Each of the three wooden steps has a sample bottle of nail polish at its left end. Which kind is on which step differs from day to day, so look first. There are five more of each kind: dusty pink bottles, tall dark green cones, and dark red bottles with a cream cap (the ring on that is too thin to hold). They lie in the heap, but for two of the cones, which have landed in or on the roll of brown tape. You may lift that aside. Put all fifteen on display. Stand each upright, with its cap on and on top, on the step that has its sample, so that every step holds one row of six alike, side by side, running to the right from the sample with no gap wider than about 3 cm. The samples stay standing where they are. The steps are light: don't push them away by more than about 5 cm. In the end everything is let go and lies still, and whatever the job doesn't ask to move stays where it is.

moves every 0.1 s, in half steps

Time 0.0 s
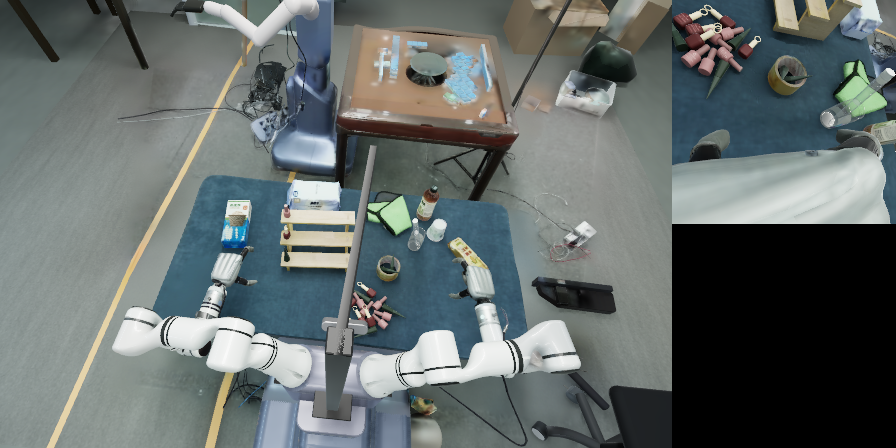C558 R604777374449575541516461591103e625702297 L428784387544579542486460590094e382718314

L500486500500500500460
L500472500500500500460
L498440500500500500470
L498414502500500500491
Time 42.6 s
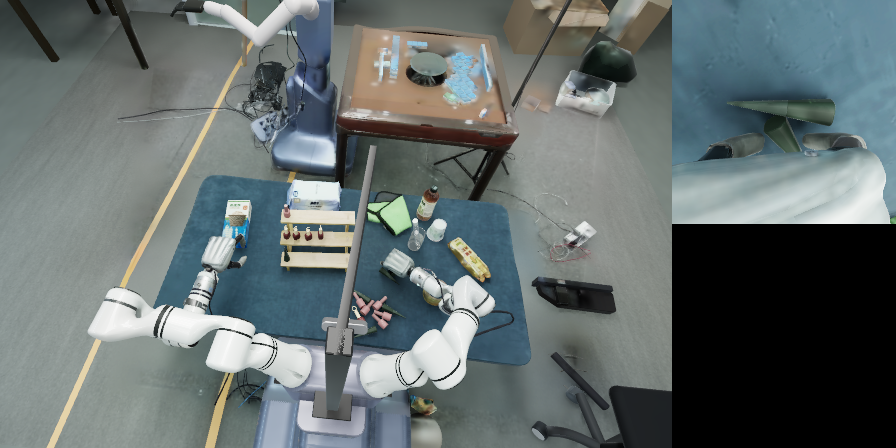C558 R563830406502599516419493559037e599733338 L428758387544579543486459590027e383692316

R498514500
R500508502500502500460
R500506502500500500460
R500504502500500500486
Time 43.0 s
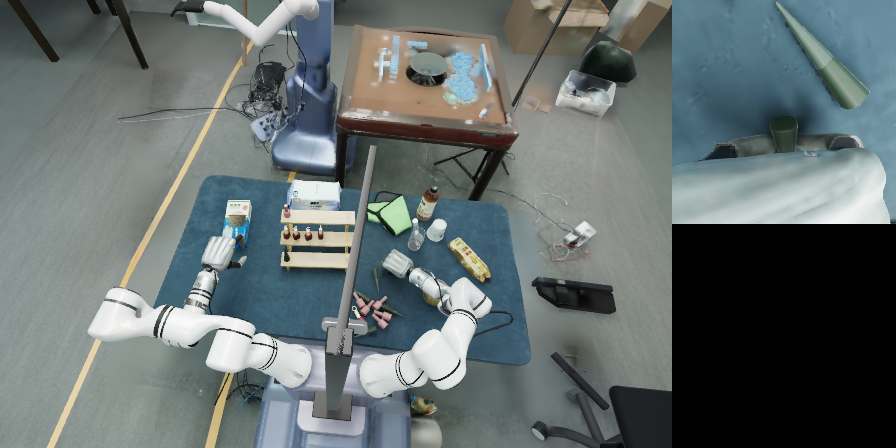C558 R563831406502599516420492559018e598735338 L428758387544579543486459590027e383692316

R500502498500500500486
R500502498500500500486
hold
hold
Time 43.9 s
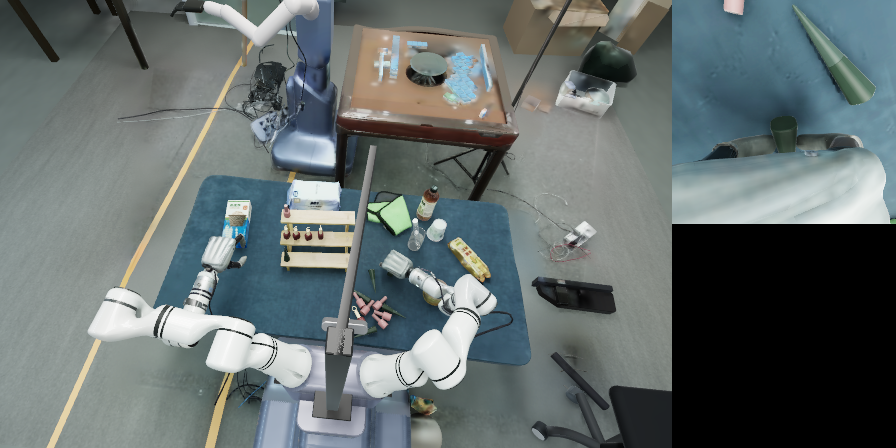C558 R561827403502599516417493555018e600729339 L428758387544579543486459590027e383692316

R427432458506468502490
R404444439508456503490
R387460429510450503490
R385470433510450503490
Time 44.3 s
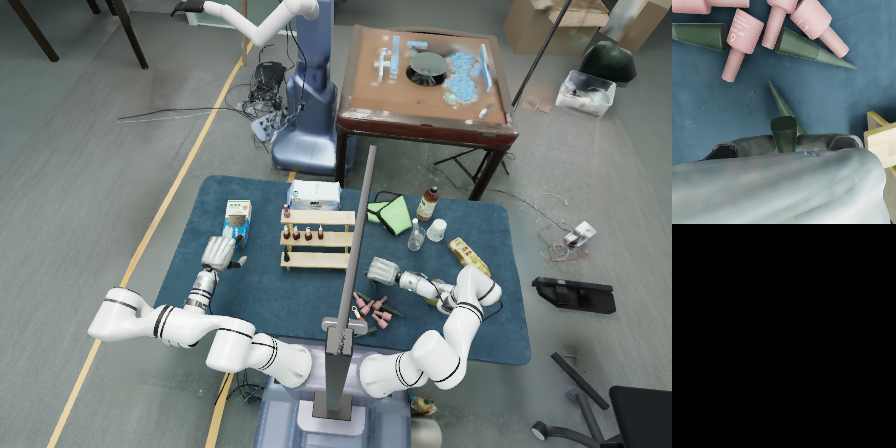C558 R542817391496598521405490528018e598721343 L428758387544579543486459590027e383692316

R378492443508452499490
R372506448506454494490
R371526460503460488490
R374536470499464482490
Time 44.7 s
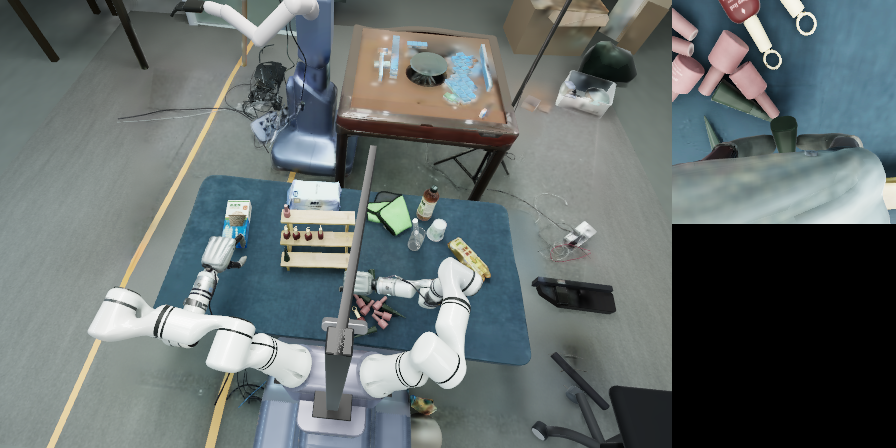C558 R517821381496598522400496498018e587723349 L428758387544579543486459590027e383692316

R401542485499474484490
R426542494499484486490
R464542501501492492490
R482534503
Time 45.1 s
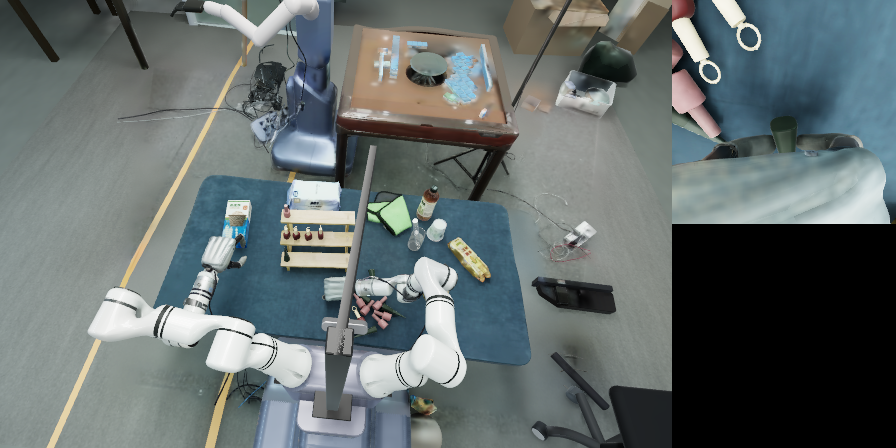C558 R505829379501598520401503488018e574727353 L428758387544579543486459590027e383692316

R498522504
R498512502
R500504502
R502504500
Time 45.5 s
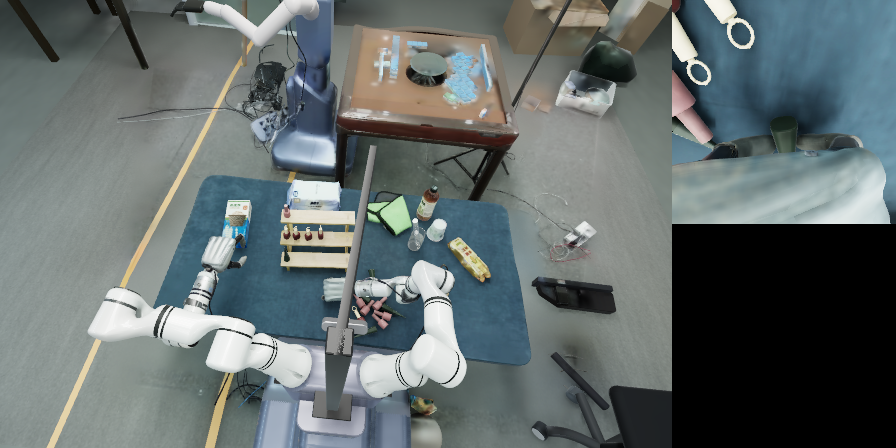C558 R504831380500598521401503488018e573730352 L428758387544579543486459590027e383692316

R504504500
R504504500
R504504500
R504504500
R504504500
R504504500
R504504500500500498524
R504504500500500498524
R504504500500500498517
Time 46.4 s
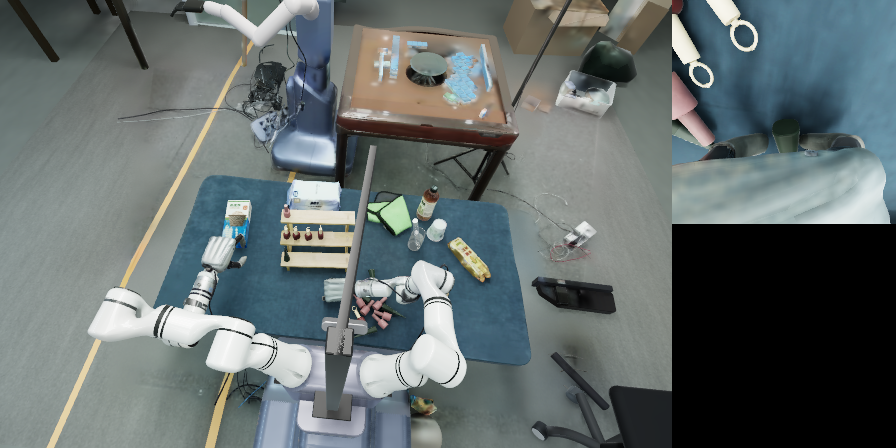C558 R505832380501598521401504488030e573730352 L428758387544579543486459590027e383692316

R498498500500500500505
hold
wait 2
R500486502 L506510500498500500511
R500476502 L514518501498502500511
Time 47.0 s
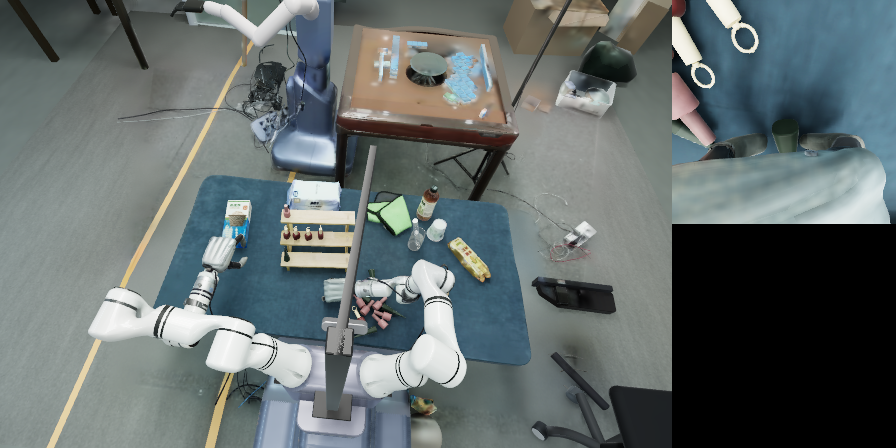C558 R505831379501598520401504488031e574728352 L428759387543580542486460590032e383694317

R522450502498510506500 L538540503496508500508
R542430499495518512500 L554560504496512504500
R578428502488540521496 L574578502492526505500
R598434499486554531500 L586586500485538507500
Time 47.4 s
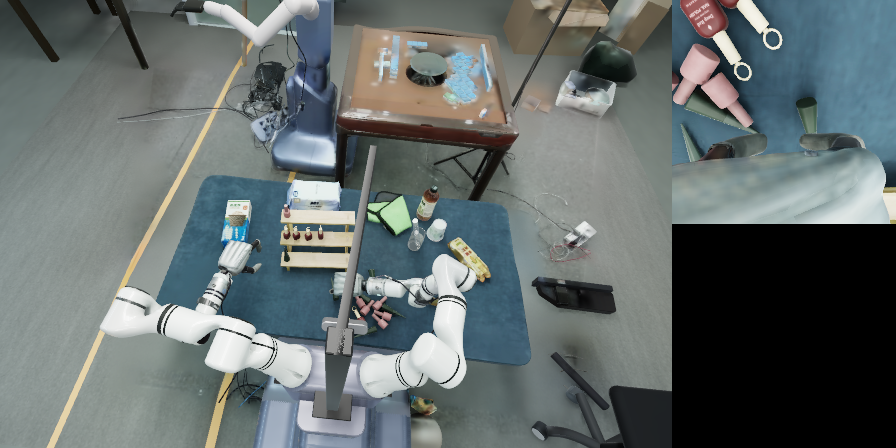C558 R515818379494598517400493506031e587721349 L440772388546583533499464593035e383703322

R616446499483560535500 L594588499485542511500
R616446499483560535500 L596586497485542511500
R618446499485560533500 L603582492485540511500
R618444499487560533500 L605578490487540511500
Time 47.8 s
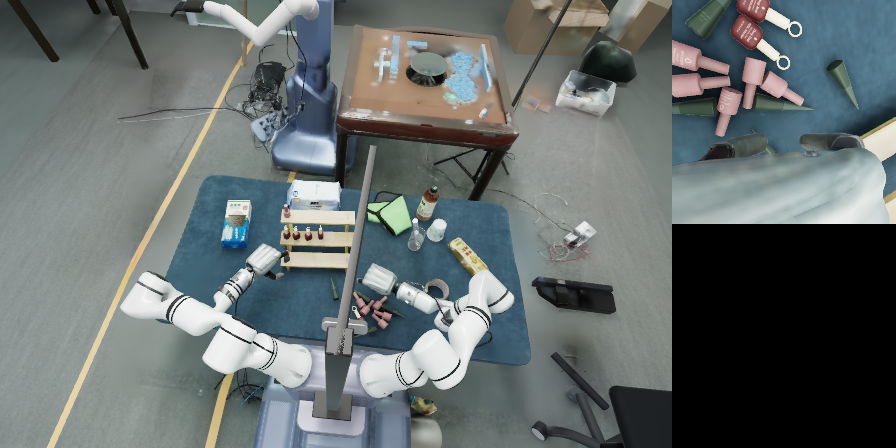C558 R538807379476596512416473547031e608719335 L459789387545589511528474592035e389710335

R619444497487560533500 L607574488485538509500
R621444497489560533500 L607572488485538511500
R621444495491560533500 L609568488487536511500
R621446493492560531500 L609568488489536513500
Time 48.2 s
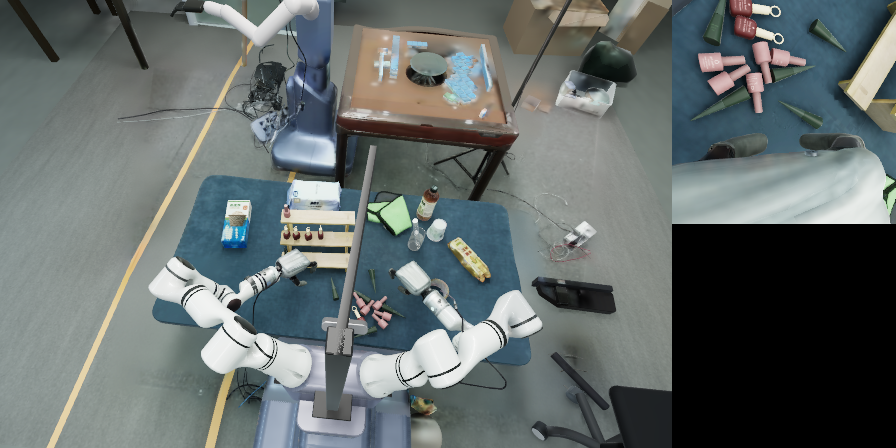C558 R561796378460590518450462578031e619716319 L481803385538592491553486584035e400716348

R621446491492558531500 L607572486487536513500
R621444489493560534500 L605574488487538515500
R623446487496558532500 L587572489491532513500
R623448485496556532500 L573568487493526512500
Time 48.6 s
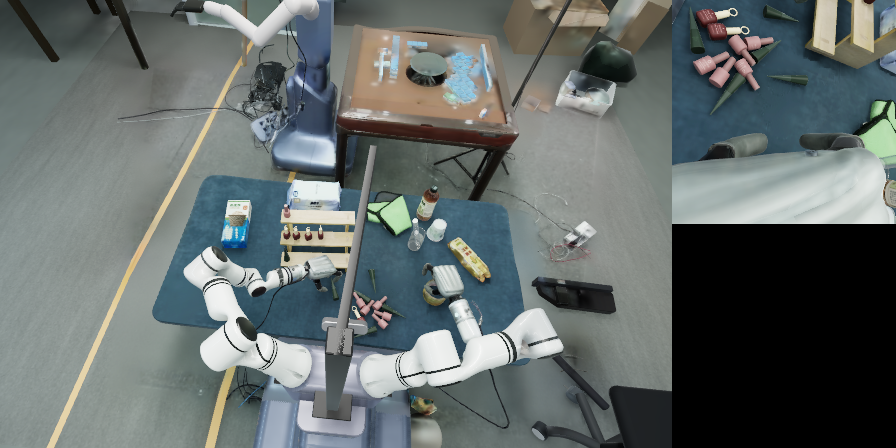C558 R585785376449580532495460591031e624710306 L500817383527593476571498571035e416723359

R613452486498544522500 L541554489495516508500
R603456488499530514500 L521534494500508504500
R571470491500514506500 L504518496
R549484494500506498500 L504506496
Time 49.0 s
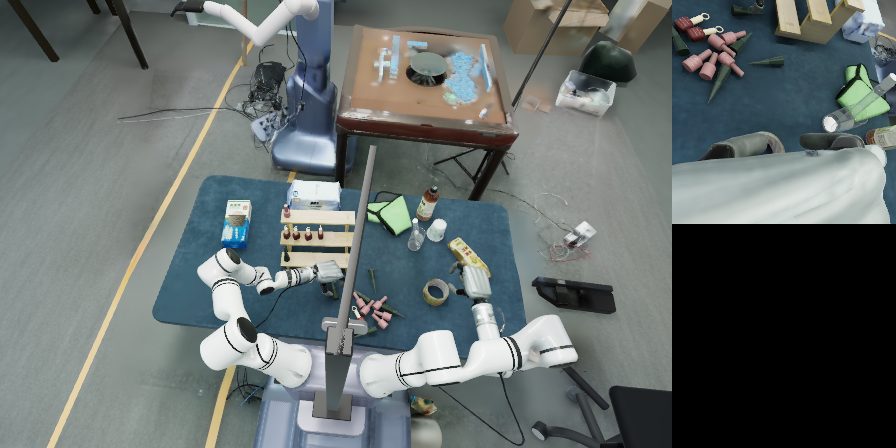C558 R602778374448575541515461591031e624703300 L504823382523594473574501567035e423727361

R520494496
R508500497
hold
hold
L500510498502516500500
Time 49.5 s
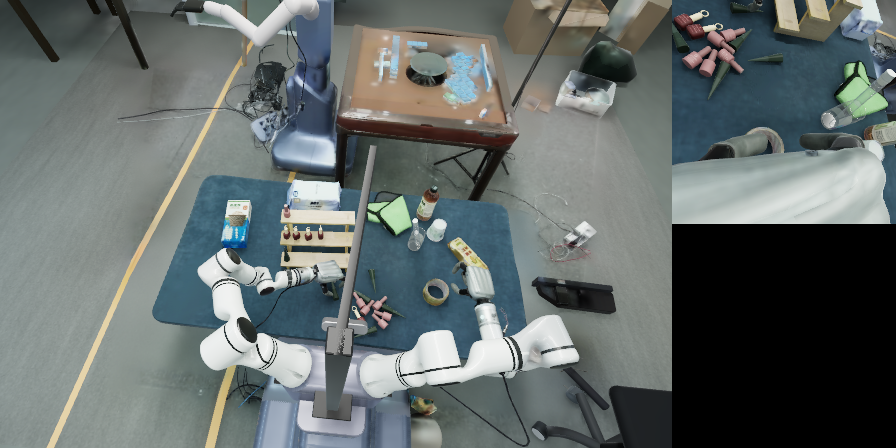C558 R604777373448575541516461591031e624702300 L504824382523593472575501566035e424728361

L502522496502530500500
L502530494504530502500
L505534488502522502500
L503526492500512500500
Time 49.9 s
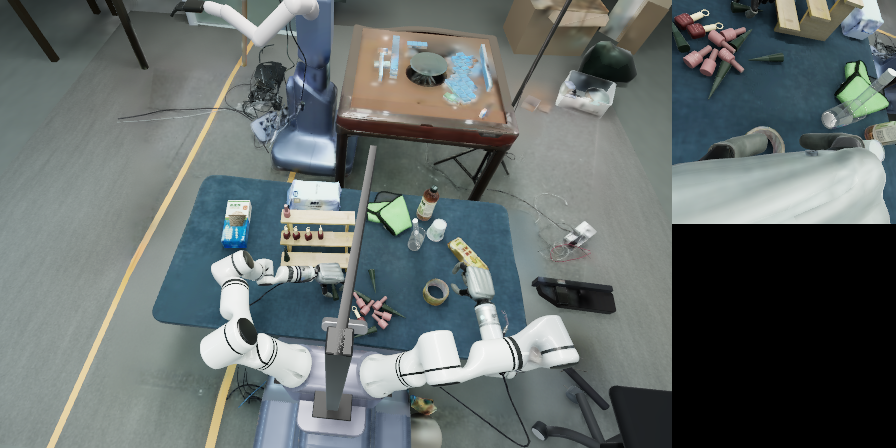C558 R604778373448575541516461591031e624702300 L504830382518594470585501553035e432731362

L502516494
L500508496500500500463
L498508496500500500463
L500504500500498500485
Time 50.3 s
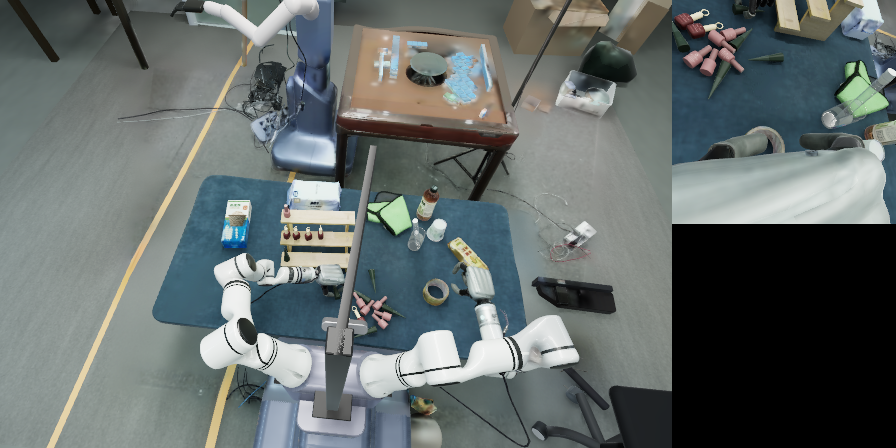C558 R604778373448575541516461591031e624702300 L505831381518594470585501552020e433734361

L498504498500500500485
L496504498498500500485
L496504498
L496504498
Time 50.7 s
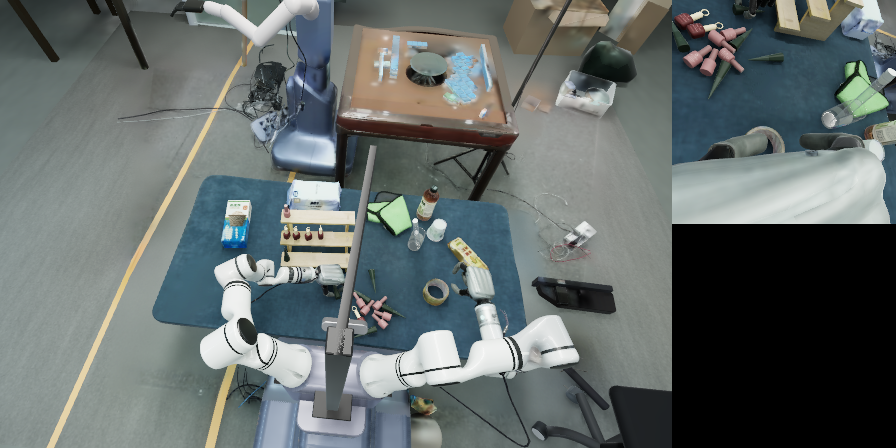C558 R604778373448575541516461591031e624702300 L505831381518594470585500552020e433734361

L496504498
L496504498
L496504498
L496504498
L496504498
L498492500
L500482500
L485462511516498503490
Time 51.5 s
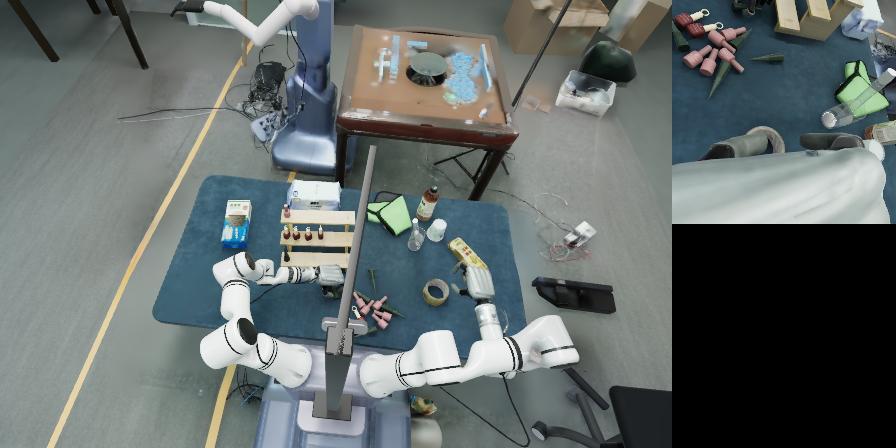C558 R604778373448575541516461591031e624702300 L504829381516595472586500551020e431731361

L472444520532496504490
L454454527543488509490
L466476522532490506490
L463484517533488509490
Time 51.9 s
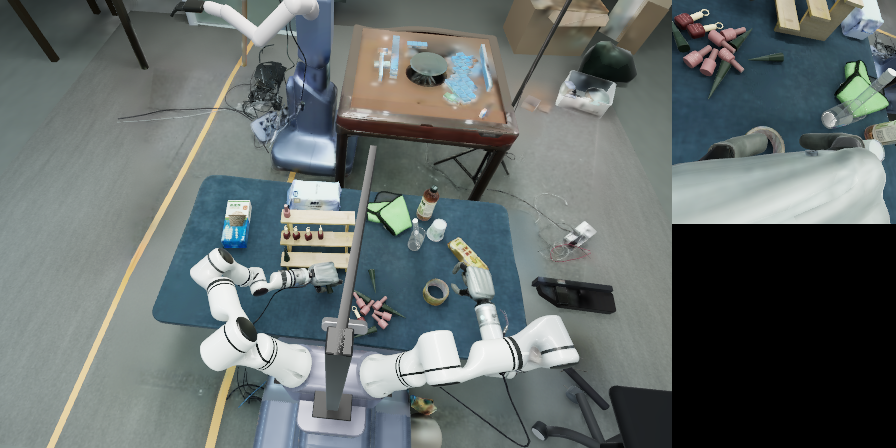C558 R604778373448575541516461591031e624702300 L496823385510600501585491552020e418726359

L472486522531492508490
L458482525535486513490
L442474546558488522490
L434468549560482527490
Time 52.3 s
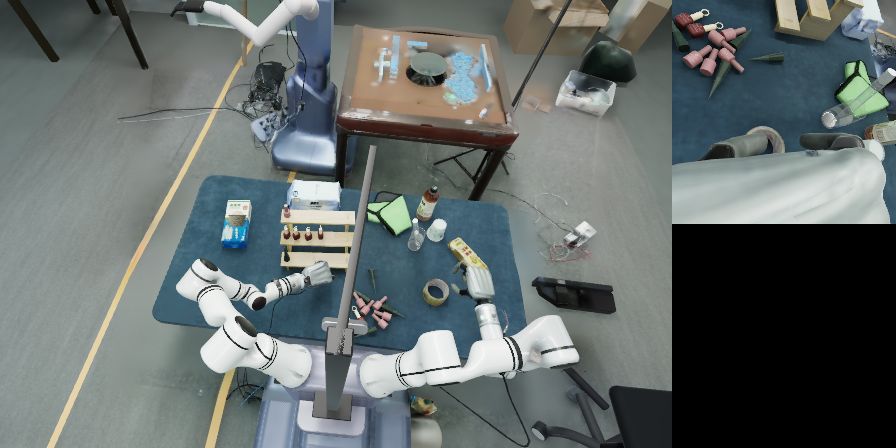C558 R604778373448575541516461591031e624702300 L487819391494592538585485551020e409730352

L436466555558478528490
L443466558556478532490
L443468560555476536490
L448476554551476538490
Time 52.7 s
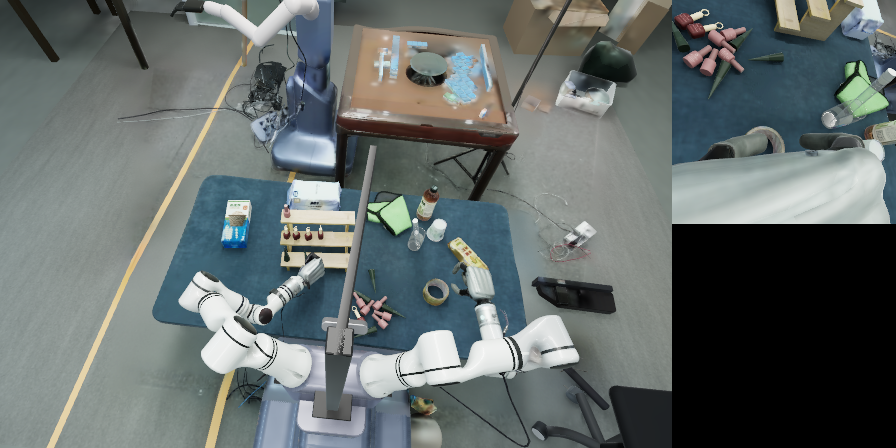C558 R604778373448575541516461591031e624702300 L475812403465563570582485555020e410739346

L448484552551474542490
L455502543545476538490
L461516537538478531490
L478524520521488518490
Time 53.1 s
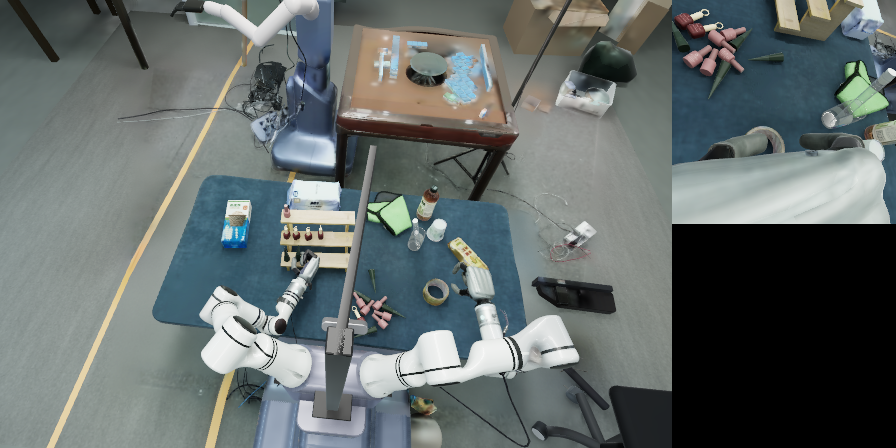C558 R604778373448575541516461591031e624702300 L467813412442529576577488563020e420752342

L496526506508496505490
L498518502
L498512500
L498506500
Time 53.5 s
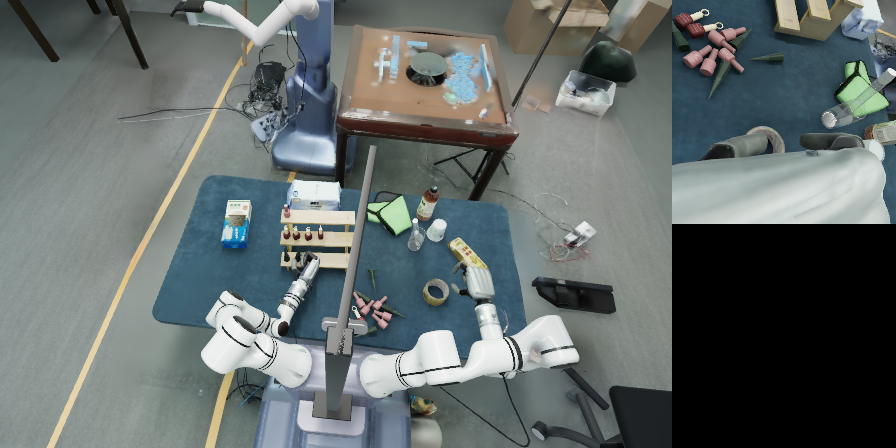C558 R604778373448575541516461591031e624702300 L466816412442526577577487563020e423756340

L498506500
L498506498
L498506498
L498506498
L498506498
L498506500
L498506498
L498506498498498500516
L498506498498498500516
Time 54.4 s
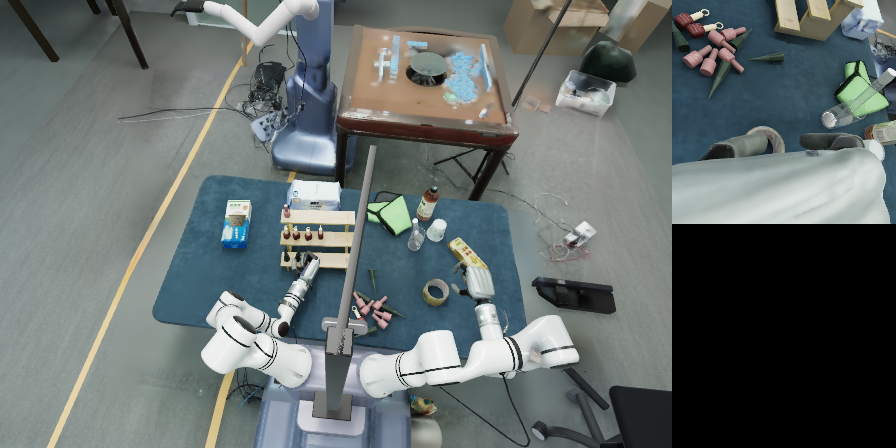C558 R604778373448575541516461591031e624702300 L467816412441527576577488563022e424756340

L498506498498498500513
hold
L498496502
L498498502
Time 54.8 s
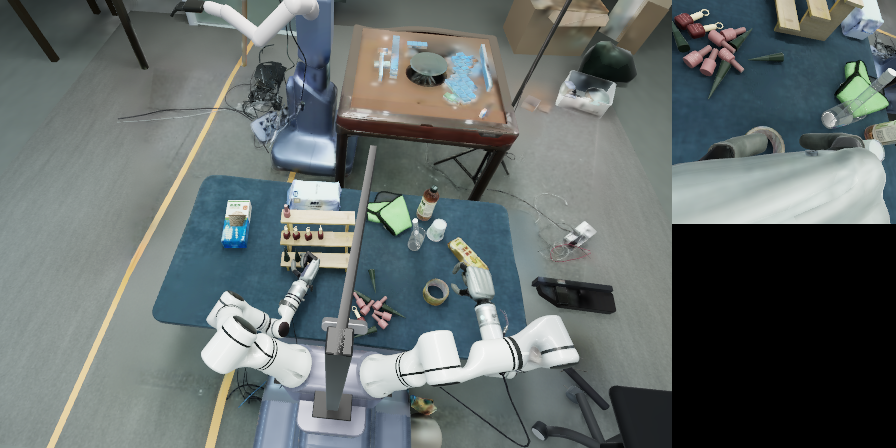C558 R604778373448575541516461591031e624702300 L466817412441527576576488564026e424756340

hold
R494506498 L504490494
R486514497 L511484487
R463538489494502504500 L516454473499502484500
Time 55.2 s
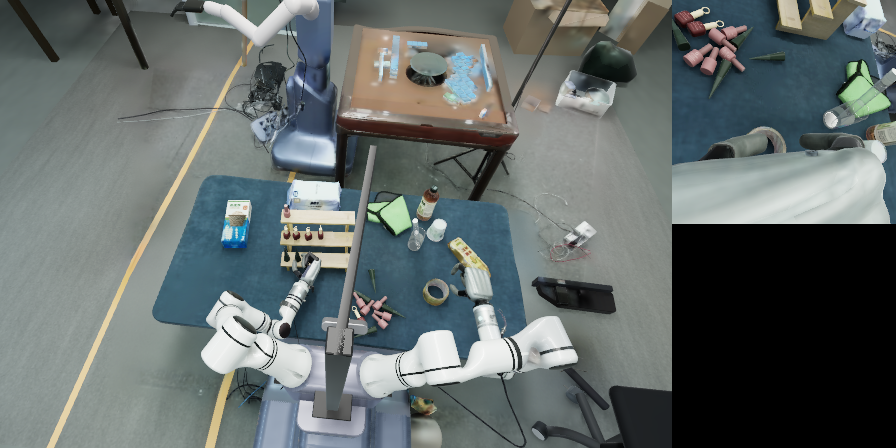C558 R602780373449576541515461591031e625705300 L468814410442528576576487563026e422755340

R445558482490502505500 L515430461498502472500
R426580474483504509500 L495408464494502449500
R418594472477506510500 L474404468487502431500
R410596471475508514500 L444398478485498431500
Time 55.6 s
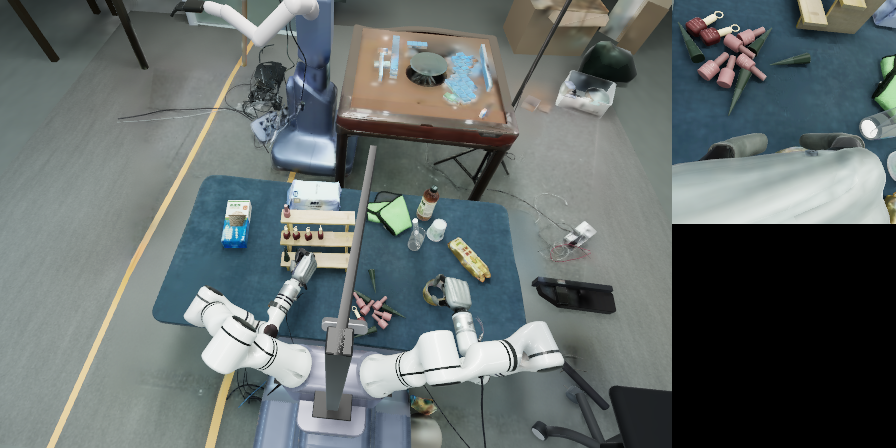C558 R589796368448579533519473594031e624718301 L467797402460555573566462565026e408745339

R412594471475508512500 L436402475481496434500
R408592473475508512500 L421406478477492436500
R408592473473508512500 L413412479475492438500
R419582478477506512500 L407420481472490440500
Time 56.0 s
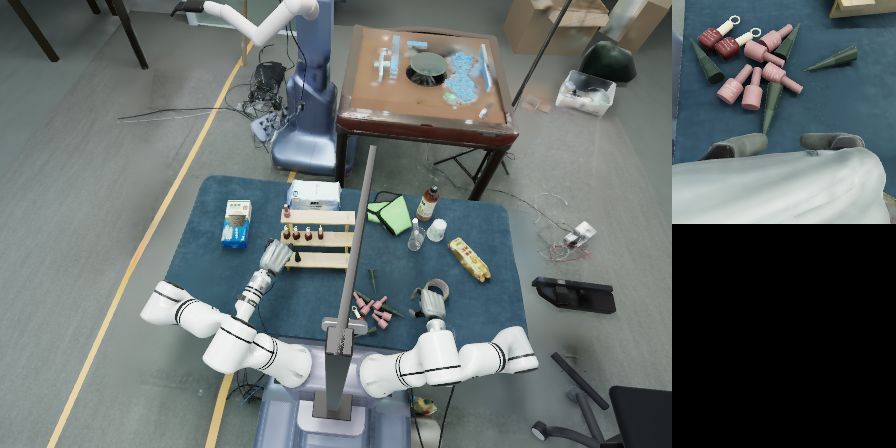C558 R572815362445580521525492596031e619735303 L452778398492581558539449577026e390722333

R431574485481506511500 L407426477472488440500
R460554493490504503500 L412432475475484438500
R476534500 L416440472477482438500
R494516504 L428446469483480439500
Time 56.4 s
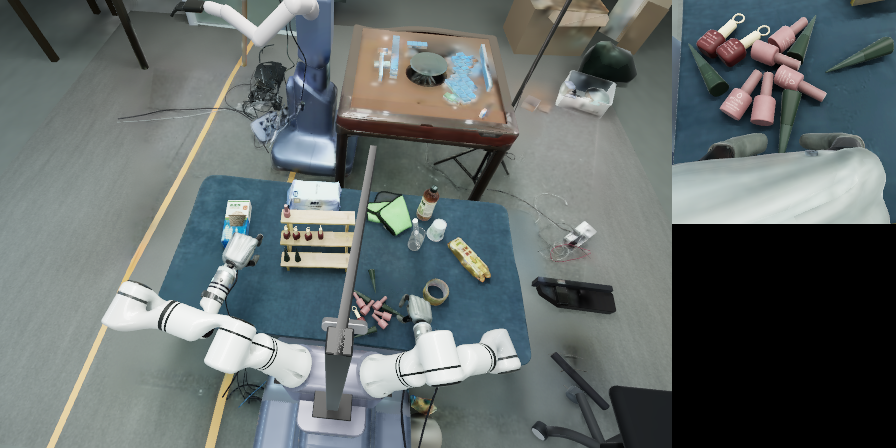C558 R565825360443580517528499596031e613744304 L435765392528585543504454589026e384699323

R498504502 L438450467486478441500
L458464473493486463500
L473474480497494488500
L493486489
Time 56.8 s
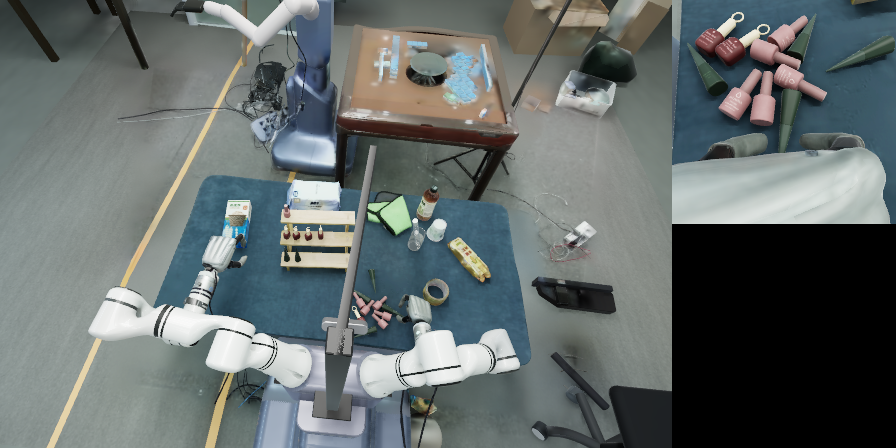C558 R565825360443580518528499596031e613744304 L428758388544579542486460590026e383692316

L498496496
hold
hold
R498506502
R496512502
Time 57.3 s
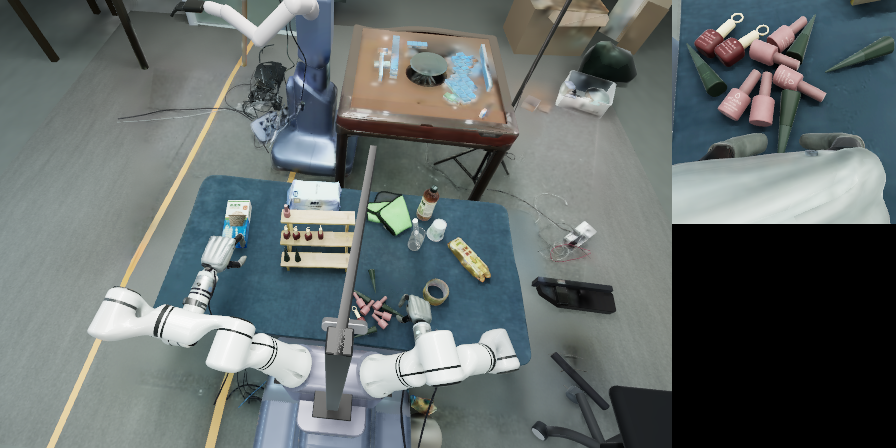C558 R564825361443580518528499596031e613745304 L428758387544579542486460590026e383691316

R494514502
R494512502
R496514502
R496516502
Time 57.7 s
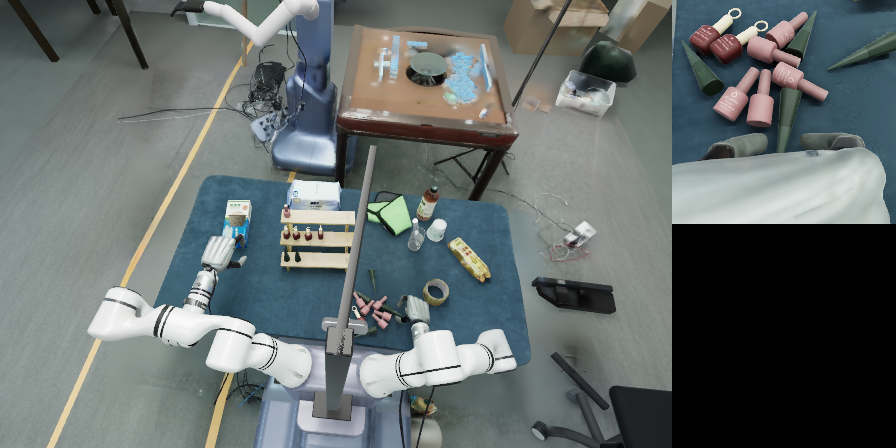C558 R564828361443580518528499596031e612746304 L428758387544579542486460590026e383691316

R496516500
R496514502
R496512500
R496510500
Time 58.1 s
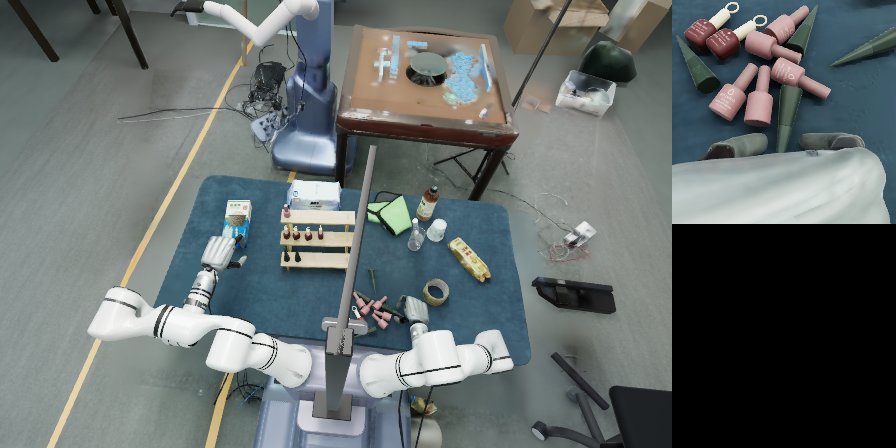C558 R563830361443580518528499596031e610748304 L428758387544579542486460590026e383691316

R496510500
R498510500
R498510500
R498508500
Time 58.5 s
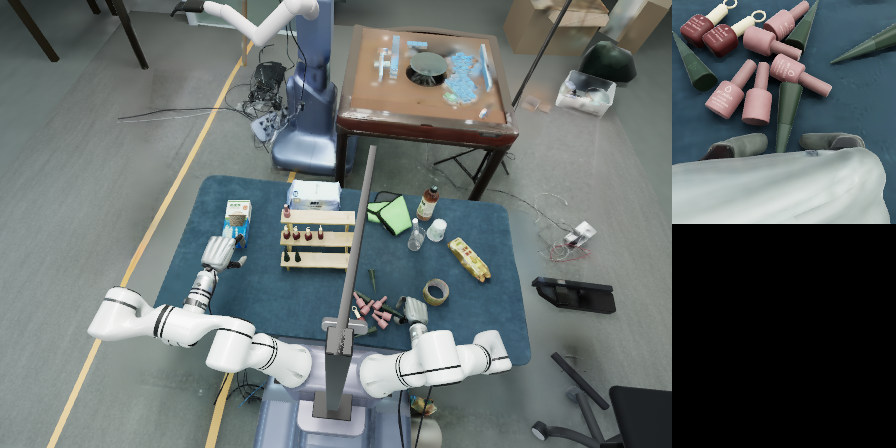C558 R563832361443580518528499596031e610749304 L428758387544579542486460590026e383691316

R498506500
R498508500
R500500500
hold
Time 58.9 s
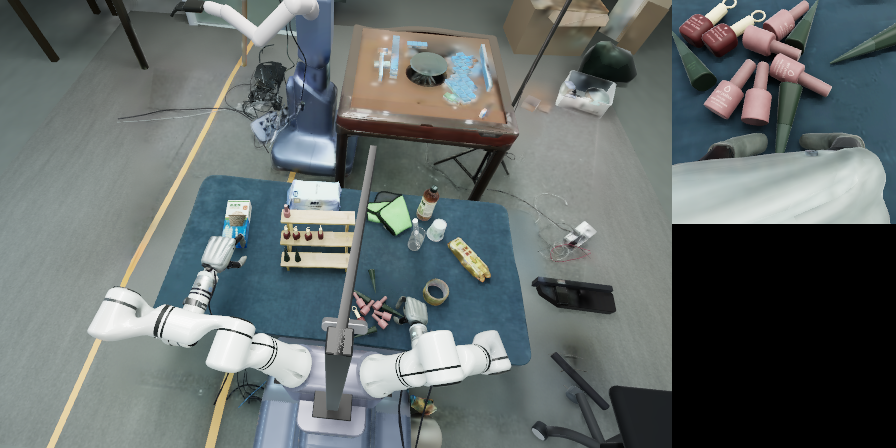C558 R563832361443580518528499596031e610749304 L428758387544579542486460590026e383691316

R500498498
hold
R500500500500500500470
R502500500500500500470
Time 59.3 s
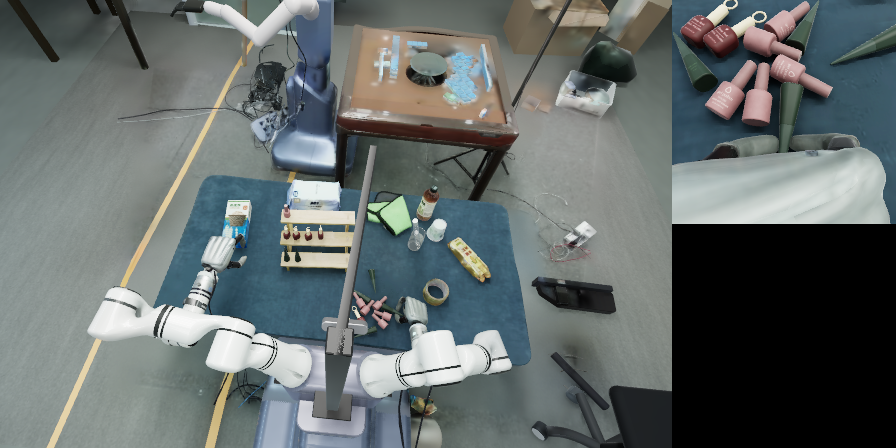C558 R563832361443580518528499596010e610749305 L428758387544579542486460590026e383691316

R502500500500500500494
R502500500500500500495
R500500500500500500495
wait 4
R500492500
R500482500
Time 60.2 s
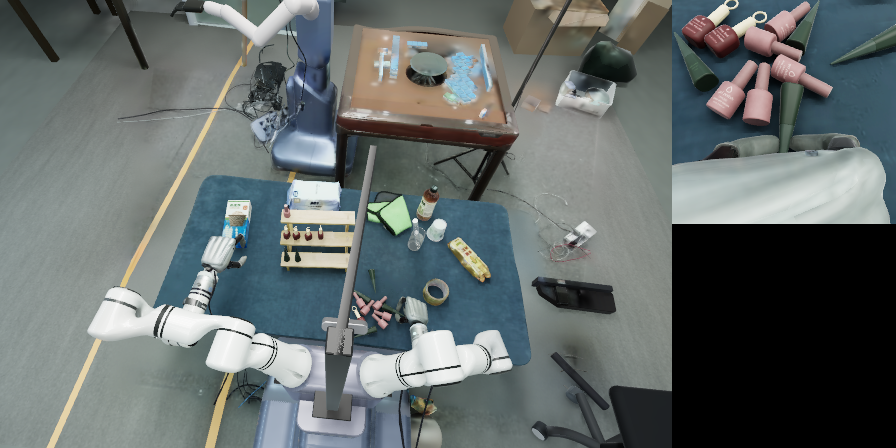C558 R563831361443580517527499596009e610748305 L428758387544579542486460590027e383691316

R487456511508492495495
R474436520517484489495
R451432534530468478495
R441442542536456469495
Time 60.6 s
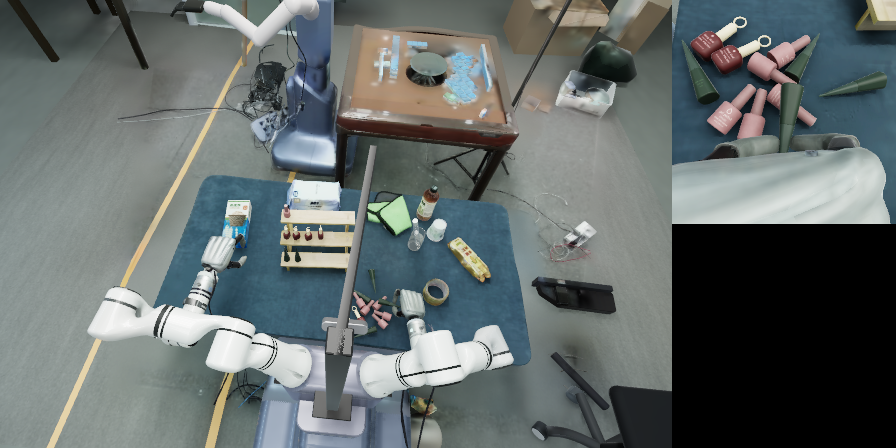C558 R557820366450584520510482598009e610747309 L428758387544579542486460590027e383691316

R424450546541450465495
R420456548541452461495
R412462550539454459495
R406464549539456461495
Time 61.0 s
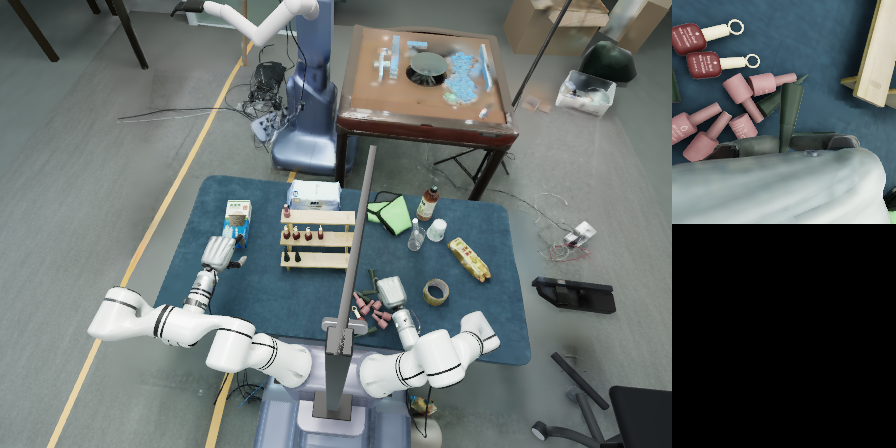C558 R542812376468590531469459586009e603749319 L428758387544579542486460590027e383691316

R400470549537458461495
R398474550537460459495
R392476552535460457495
R392480552535462457495
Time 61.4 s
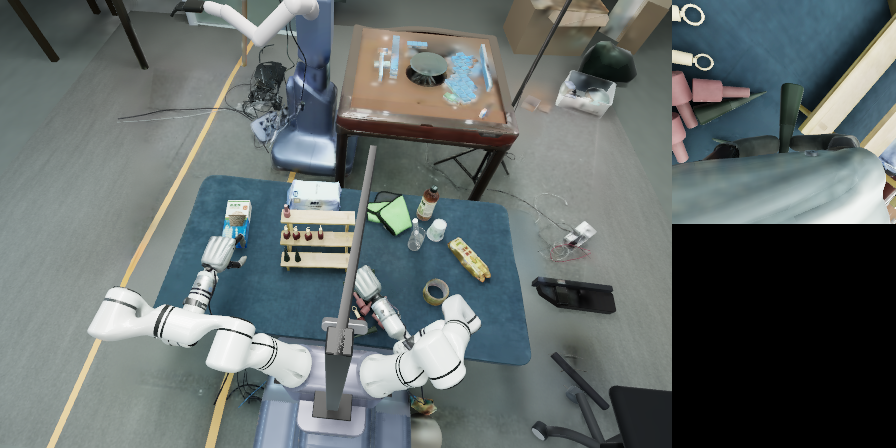C558 R522807386486587548434456561009e592748332 L428758387544579542486460590027e383691316

R390482550533464456495
R392484550534464454495
R392484552532464454495
R398486552532464452495
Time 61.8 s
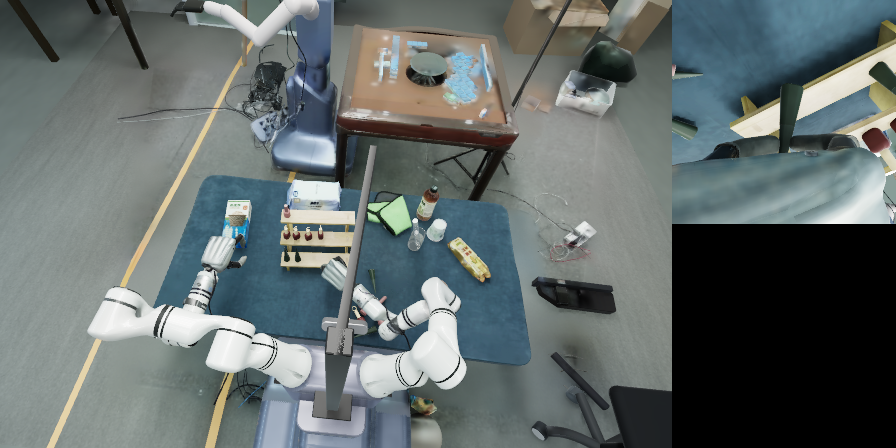C558 R501804397499575566409472531009e579743343 L428758387544579542486460590027e383691316

R400488551532464450495
R404490551534462448495
R418492550530466454495
R428496547527470458495
